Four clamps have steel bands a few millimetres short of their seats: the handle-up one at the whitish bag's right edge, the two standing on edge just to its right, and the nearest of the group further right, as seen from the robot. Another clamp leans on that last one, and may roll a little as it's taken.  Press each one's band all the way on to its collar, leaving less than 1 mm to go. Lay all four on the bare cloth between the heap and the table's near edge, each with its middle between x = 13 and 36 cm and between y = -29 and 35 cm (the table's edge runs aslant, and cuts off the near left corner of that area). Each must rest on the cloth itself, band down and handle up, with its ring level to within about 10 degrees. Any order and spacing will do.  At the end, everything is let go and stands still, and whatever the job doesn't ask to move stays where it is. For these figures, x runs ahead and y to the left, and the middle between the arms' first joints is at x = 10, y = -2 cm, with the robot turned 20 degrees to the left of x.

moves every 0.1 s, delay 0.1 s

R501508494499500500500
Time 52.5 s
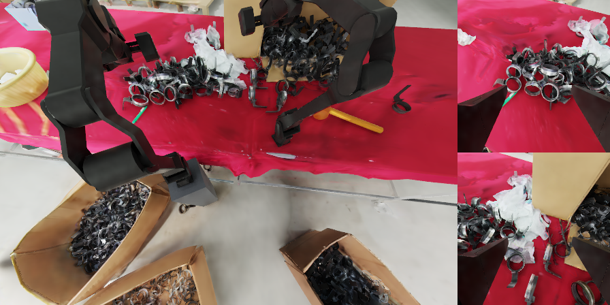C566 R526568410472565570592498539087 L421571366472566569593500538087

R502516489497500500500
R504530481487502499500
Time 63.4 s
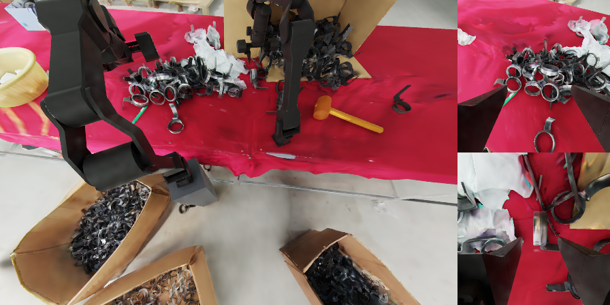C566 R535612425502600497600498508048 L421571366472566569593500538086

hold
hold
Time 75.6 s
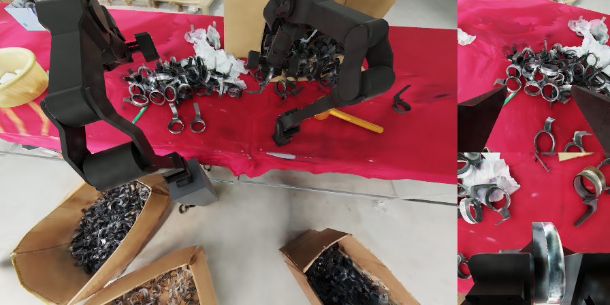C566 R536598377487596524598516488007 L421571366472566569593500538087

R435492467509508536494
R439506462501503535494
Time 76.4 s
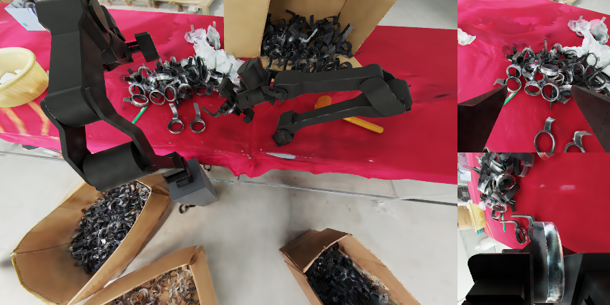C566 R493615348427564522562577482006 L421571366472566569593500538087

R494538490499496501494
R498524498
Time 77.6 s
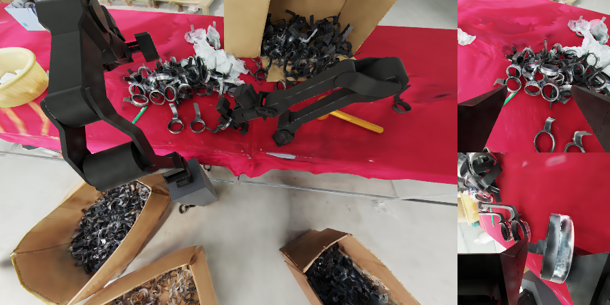C566 R491627345425563519561577484041 L421571366472566569593500538087

R501500500500500500528
R501500499500500499519
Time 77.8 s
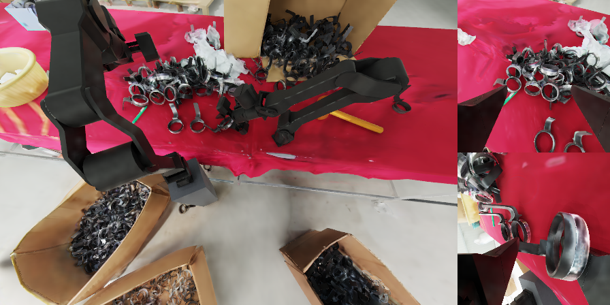C566 R491627346425563520561577484064 L421571366472566569593500538087

R504500499500500500505
R508499498
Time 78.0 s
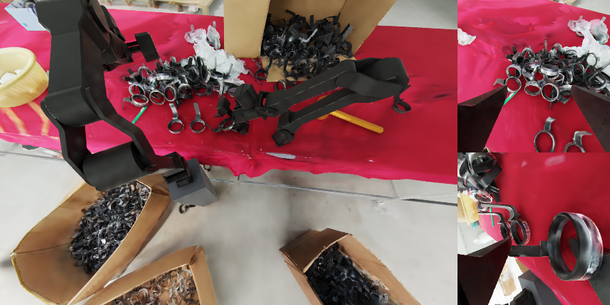C566 R492627345425564519562577484075 L421571366472566569593500538087

R515500497
R520501495
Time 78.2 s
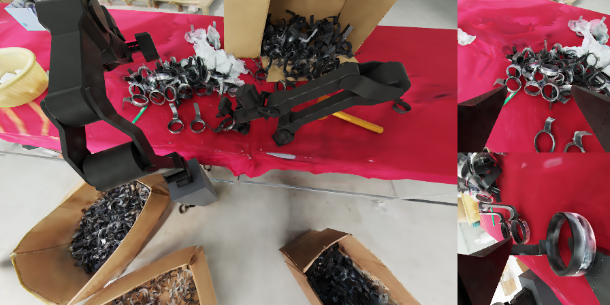C566 R494626345425563520561578484075 L421571366472566569593500538087

R524501494
R525501493
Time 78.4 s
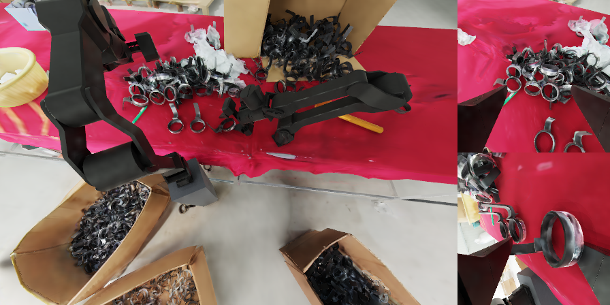C566 R499626343425563520561578484075 L421571366472566569593500538087

R523501494
R521501494
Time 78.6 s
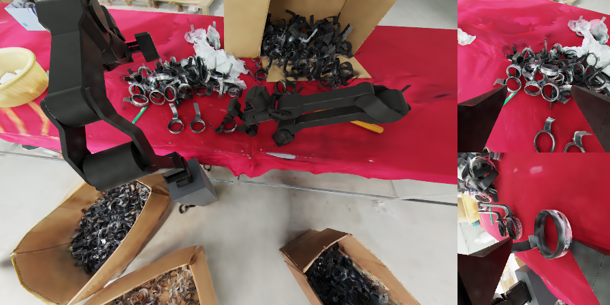C566 R503626342425563520561577484075 L421571366472566569593500538087

R515500496
R510501498
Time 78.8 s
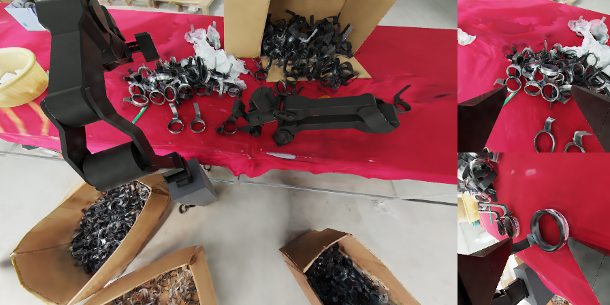C566 R506626341425563520561578484075 L421571366472566569593500538087

R505500499
hold
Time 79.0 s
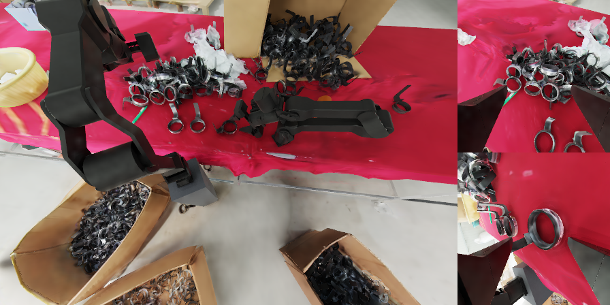C566 R508626341425563520561577484075 L421571366472566569593500538087

hold
hold
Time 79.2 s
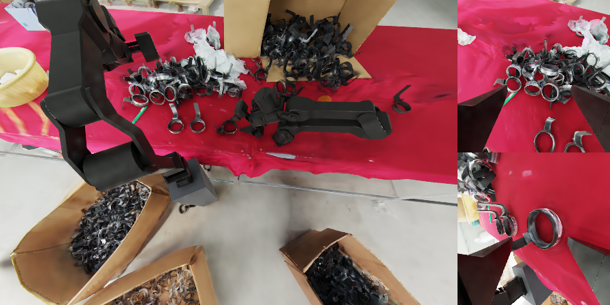C566 R508626341425563519561577484075 L421571366472566569593500538087

hold
R506494499
R511487498
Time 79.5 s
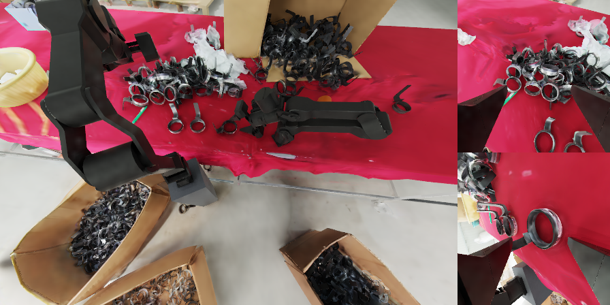C566 R509626341425563520561578484075 L421571366472566569593500538087

R514472500501501498500
R514461503502502497500
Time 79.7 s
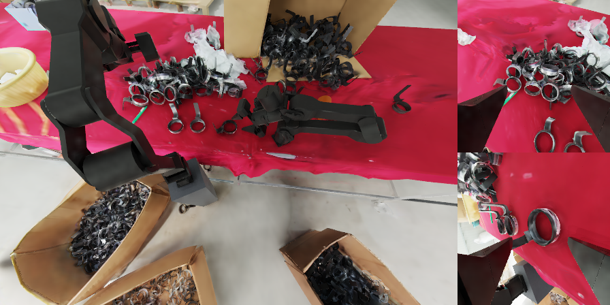C566 R511623341425563520561577484075 L421571366472566569593500538087

R512450515508499486500
R510446526513496475500
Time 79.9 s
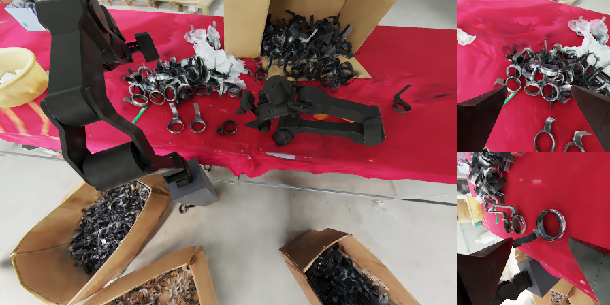C566 R514614342428566522564575485075 L421571366472566569593500538087

R505452539513490467500
R502464545510486462500
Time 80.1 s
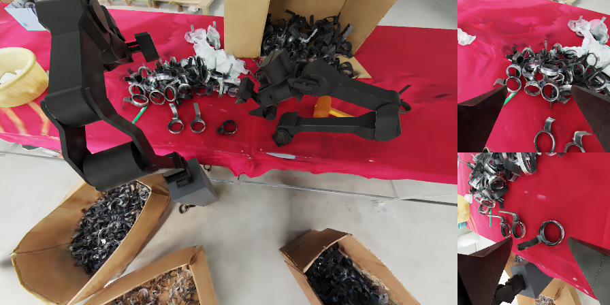C566 R515603348441576526578562495075 L421571366472566569593500538087

R500480554503482461490
R498490558497479462490
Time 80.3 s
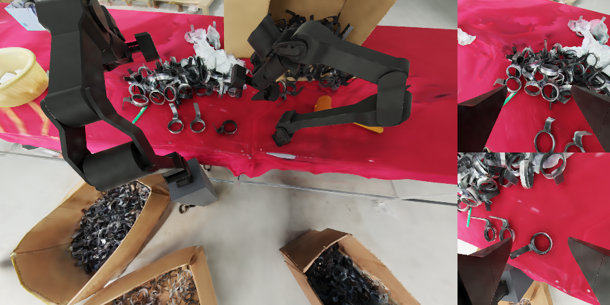C566 R516596360467591524594531509069 L421571366472566569593500538087

R498506562490478469484
R496516561486477474491
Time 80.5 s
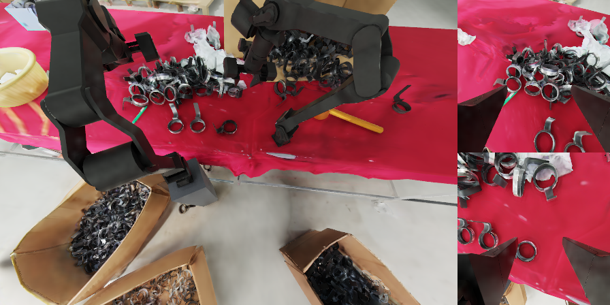C566 R515597372487598514597510523059 L421571366472566569593500538087

R497527549488483483491
R497531535492489491506
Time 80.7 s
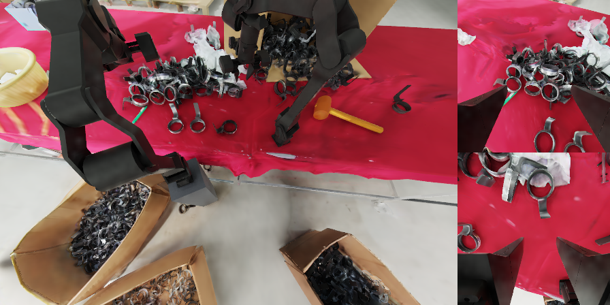C566 R515601381497600504594502533049 L421571366472566569593500538087

R499527519496496496500
R499520510
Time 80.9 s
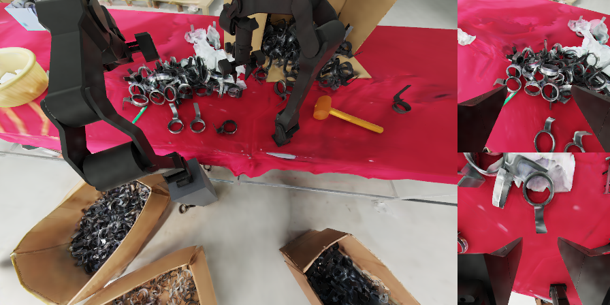C566 R515607387502600499592499538048 L421571366472566569593500538087

R499510502
R500504501
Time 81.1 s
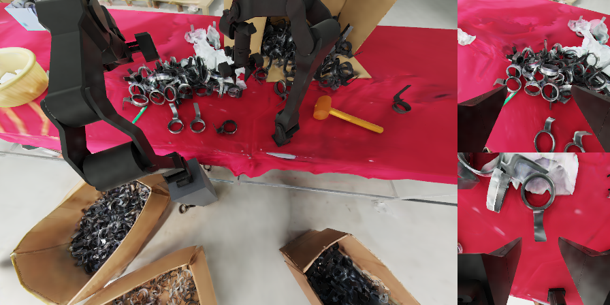C566 R514611388502600498592499539049 L421571366472566569593500538087

hold
hold
